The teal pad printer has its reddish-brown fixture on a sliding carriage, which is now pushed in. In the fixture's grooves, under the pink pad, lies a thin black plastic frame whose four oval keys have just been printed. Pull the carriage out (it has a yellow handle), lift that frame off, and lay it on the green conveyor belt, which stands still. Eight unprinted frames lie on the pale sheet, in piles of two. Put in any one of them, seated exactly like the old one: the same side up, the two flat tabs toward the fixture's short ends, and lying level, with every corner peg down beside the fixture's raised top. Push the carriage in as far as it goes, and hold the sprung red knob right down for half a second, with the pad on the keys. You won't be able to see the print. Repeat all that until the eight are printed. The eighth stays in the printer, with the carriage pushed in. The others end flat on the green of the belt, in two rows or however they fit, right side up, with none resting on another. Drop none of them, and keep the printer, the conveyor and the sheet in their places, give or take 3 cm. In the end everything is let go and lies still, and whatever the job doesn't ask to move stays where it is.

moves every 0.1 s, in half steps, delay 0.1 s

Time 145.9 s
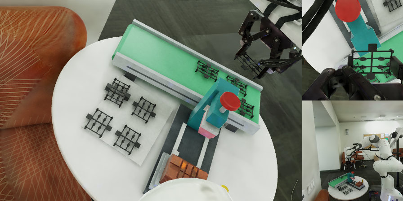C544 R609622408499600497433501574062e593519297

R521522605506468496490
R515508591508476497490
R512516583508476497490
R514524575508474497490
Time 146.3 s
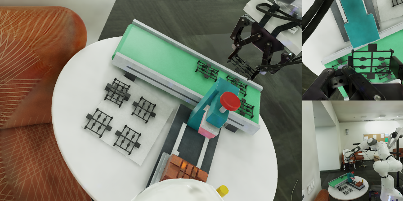C544 R611631416498600496423501564062e598529304

R516534574509470495490
R512520569509478495490
R509524570511476496490
R509528570511474494490
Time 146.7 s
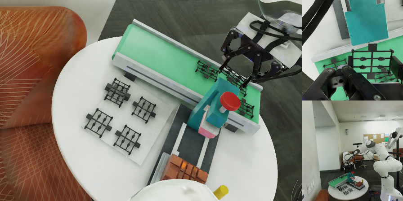C544 R612643418497600494415501553062e601537309

R512538569513470495490
R511520567513478495490
R511518567513478495490
R511510565514480493490
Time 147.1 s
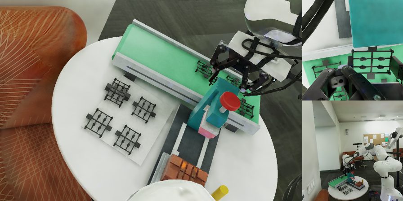C544 R612654419497600493409500541062e603544312

R511506565514480493490
R512498563514484493490e497524521
R512492563516486494490e496520518
R513486561516488494490
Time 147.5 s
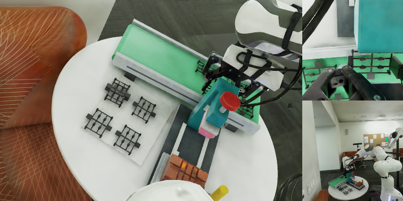C544 R612662420497600493405500532062e604549314

R513480561516490494490
R513474561514492493490
R514480560514492493490
R514486560514494493490
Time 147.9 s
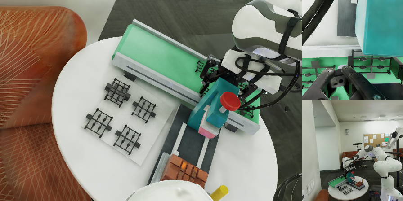C544 R612664420497600493404499528062e605551315

R512492559514496493490
R512494559516498494490
R512494559516498494490
R512494559516500494490
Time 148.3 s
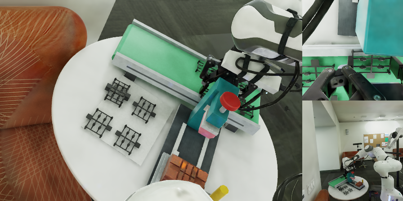C544 R612665420497600493404499526062e605551315

R512494559516500494490
R512494559516500494490
R512494559516500494490
R512494559516500494490
R512494559516500494490
R512494559516500494490
R512494559516500494490
R512494559516500494490
R512494559516500494490
R512492559516500494490
R512492559516500494490
R500500500500500500490
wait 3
R499494502
R501488503
R502484510503500499490
R504478515
R506476520507500499490
R508474526510500498490
R508474530511500496490
R510472536513500495490
R510470540516500494490
R510470540516500494490
R510470540516500494490
R510470540516500494490
R510470540516500494490
R510470540516500494490
R510470540516500494490
R510470540514500493490
R510470540514500493490
R510470540514500493490
R510470540513500495490
R510470540513500495490
R510470540513500495490
R510470536513500495490
R508472526509500495490
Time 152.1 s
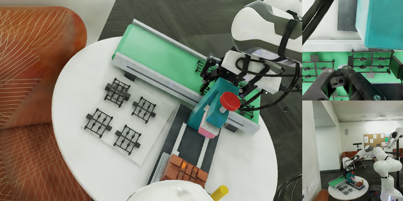C544 R612664423498600497403499526062e605551315

R507476514
R506480507
R503484504
R499490502
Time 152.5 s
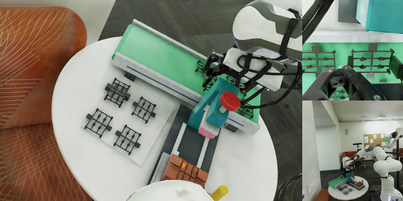C544 R613662425499600501403499526062e605551315

R496496498
R495500497
R495502496
R495502496
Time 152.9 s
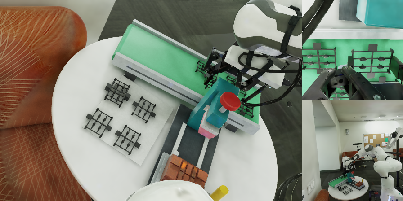C544 R613661426500600501403500525062e604550315

R498502495
R498502495
R500502496
R500502496
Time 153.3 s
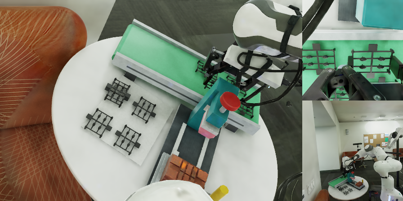C544 R613661426500600500403500526062e604550315

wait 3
R500504504
R501506512
R501506512
R502512514
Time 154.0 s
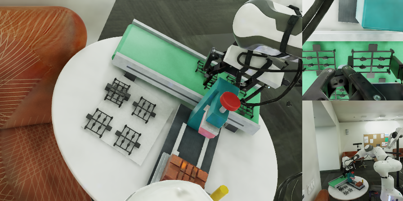C544 R613661425500600500403500526062e604550315

R505516518
R505518518
R506522516
R504526515
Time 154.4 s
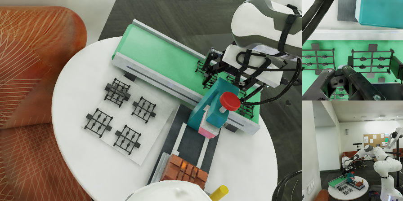C544 R613661426501600500403501526062e604550316

R505524513
R507518514
R507514514
R507512514
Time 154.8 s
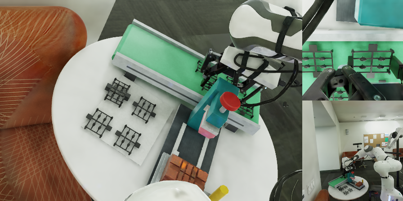C544 R613663426500600499403500526062e604552316

R507510514
R507510514
R506510511
R503508508
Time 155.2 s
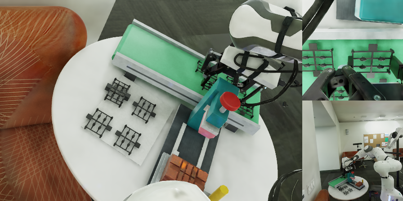C544 R613664427500600500404500527062e604552317

R502506505
R504502502
hold
hold
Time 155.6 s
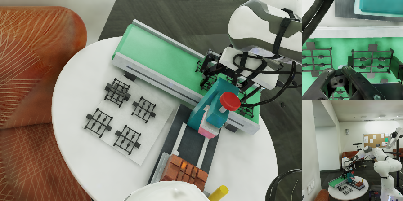C544 R613665428500600500404500527062e604554317

hold
hold
hold
hold
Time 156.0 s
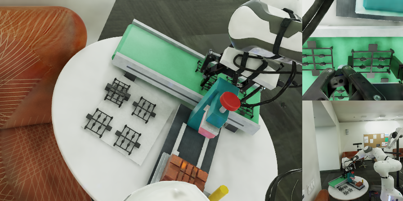C544 R614665428500600500403500526062e604554317

R501500498
R501504498
R501506498
R500506500
R500506500
R497506501
R497506501500500500517
R497506501500500500517
R497504501500500500517
R497504501500502500510
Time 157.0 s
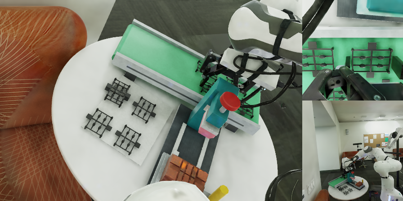C544 R614665428500600500403500526073e604554317

R499492502
R499480502
R498464504
R497448505
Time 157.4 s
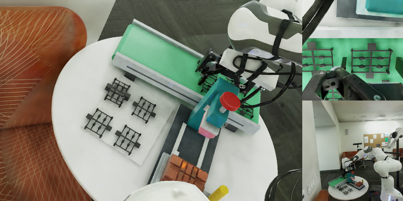C544 R614666428500600500403500526079e604554318

R485422508
R472400509
R445406509496502503510
R425422509496502503510
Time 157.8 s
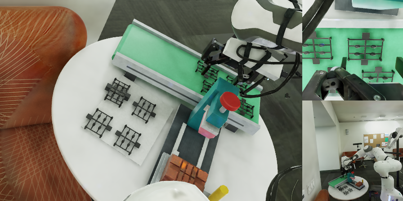C544 R612657431501600502403500525080e602551318

R422446506495504502508
R412468503495504502500
R409480501493506501500
R411484500495506502500
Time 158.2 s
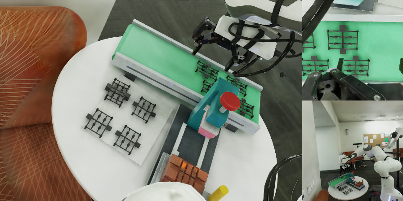C544 R601651436501600503403500524088e599548320

R408484499495506502500
R406482498495506502500
R411482496495506502500
R410482484496506500500
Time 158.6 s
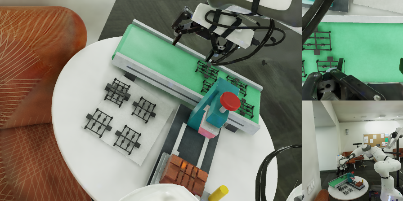C544 R588651439500600502403499524088e595548323

R409482473496506500500
R414482466496506500500
R420484449496504498500
R423484438
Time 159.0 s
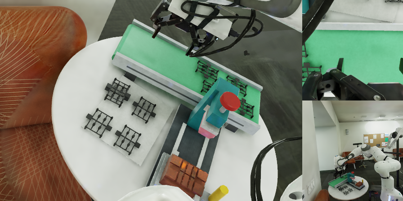C544 R574651438499600501403499524088e592546325

R430486432e505450467
R436488419e510446456
R445488410
R455490408
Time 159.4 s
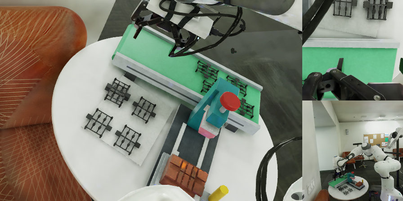C544 R562651431499600499403499524088e591542323

R473490426
R477488432
R480488440
R478488443
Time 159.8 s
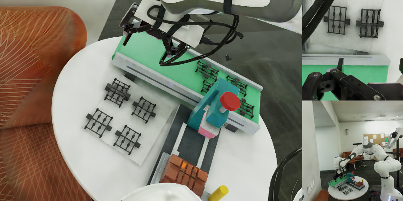C544 R557651423499600499403499524088e592538319

R481488447
R484488450
R487490456
R493490463
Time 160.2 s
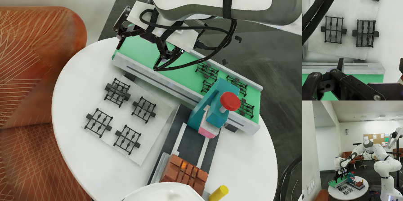C544 R553651418499600499403499524088e592535317

R494490466
R494490466
R492490465
R493490468
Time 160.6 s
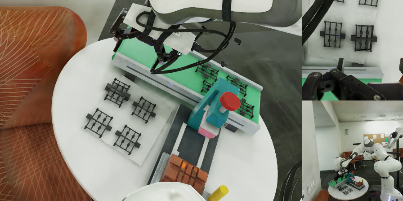C544 R552651416499600499403499524088e592534316

R496490471
R498490475
R501490478
R502490481
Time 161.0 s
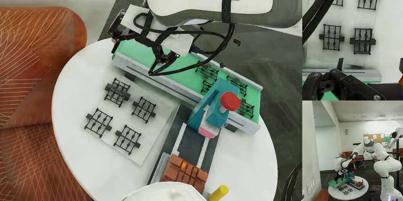C544 R551651415499600499403499524088e592533315

R502490481
R502490481
R501490483
R501494487
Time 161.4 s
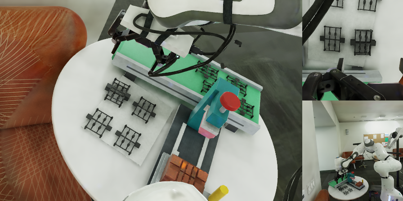C544 R551650413499600500403500525088e592532315

R501496494
hold
hold
hold
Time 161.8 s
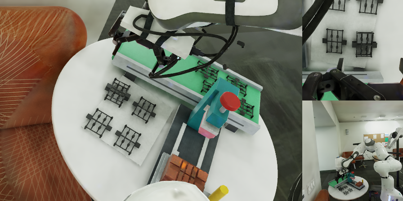C544 R551650412500600500403500526088e592530313

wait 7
R499502502499502502500e503504504
R499502502499508502500e503504504
R499502502499516502500e504506502
R499502502499524502500e504506502
R497502501499532502500e504506502
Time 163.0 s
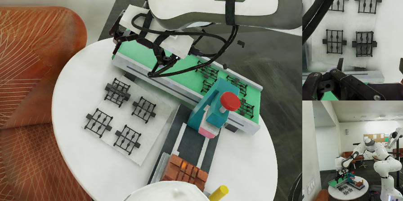C544 R551649412500600500405500530088e592530313

R497504501499540502500e505508503
R497504501499546502500e505508503
R497504501499552502500e507510503
R497504501499558502500e507510503
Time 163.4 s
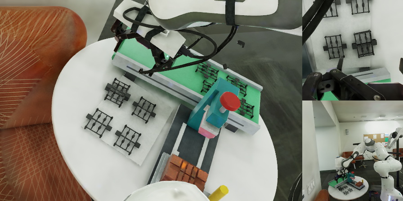C544 R551649412500600500413500549088e592530313

R497504501499564502500e510512502
R498504499497568501500e510512502
R496504498496570503500e512514503
R496502498496572503500e512514503
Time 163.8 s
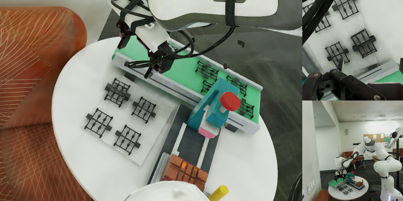C544 R551650412500600501433500575088e592530313

R498502499496572503500e513514501
R499502497497572501500e513516501
R500502496496570500500e513516501
R501504494496568500500e514516502
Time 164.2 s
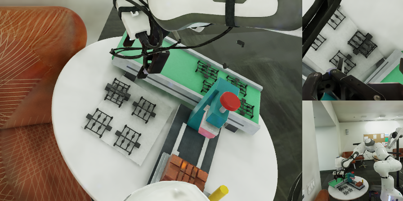C544 R551650413500600502465498594088e592531313

R501504494495566502500e514516502
R500502496496564503500e513516501
R500502496496558503500e513516501
R500502496495552502500e513516501
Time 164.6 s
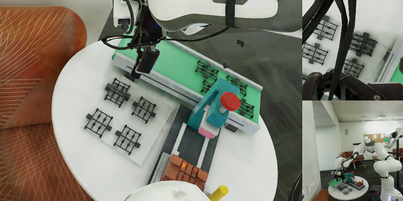C544 R551650413500600502498498600088e592531313

R501502494496546500500e513516501
R501502494496538500500e513514501
R501502494495530502500e513514501
R501502494495520502500e511514501
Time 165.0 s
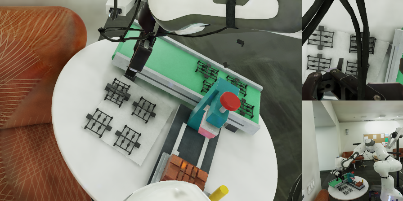C544 R551650413501600502521498598088e593532313

R501502494495512502500e511512501
R498502495495506502500
R496502494495504502500
R496502494
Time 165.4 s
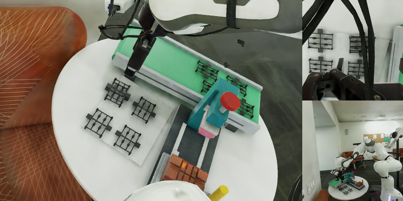C544 R552650413501600502527498596088e593532313

R497504492
R498502495
R499502497
hold
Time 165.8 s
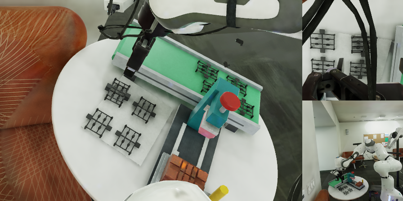C544 R551650412500600500528500596088e594533313

hold
hold
hold
hold
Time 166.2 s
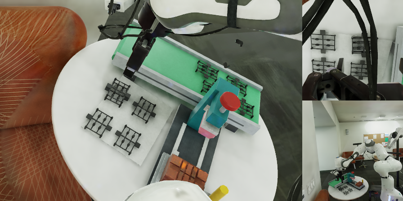C544 R551650412499600500528501596088e595533313

hold
R504492502e497494496
R511472510504502500500e500486487
R524438520508504502500e502474472
R540398528514506502500e502456453
R554360530516508503500e496438432
R566326524519510502500e486420416
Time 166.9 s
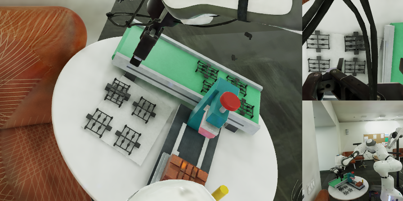C544 R554641417497600505531496595088e596532310

R569300517522508499500e472406403
R568286505522508495500e456398396
R562282491522506490500e436392392
R550290479519504487500e417392395
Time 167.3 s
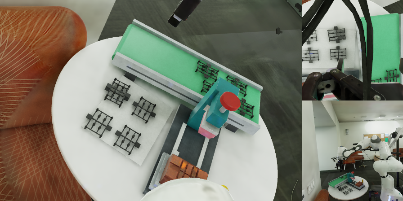C544 R564610423494598520538484591088e596522296

R534308470517502483500e396394402
R518336462511500481500e376400415
R499370460506498478500e360408432
R483412461498496475500e345418454
